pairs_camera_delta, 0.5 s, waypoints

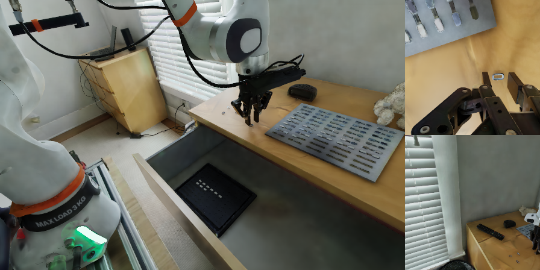R 164 -50 655, 15 78 60, -91 35 -22, 27. Camera 407, -16 -78 -60

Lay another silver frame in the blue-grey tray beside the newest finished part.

position x=-1 y=+8 z=+5 rotation rx=-0.3 ry=-3.4 rz=-2.5 grip=-1
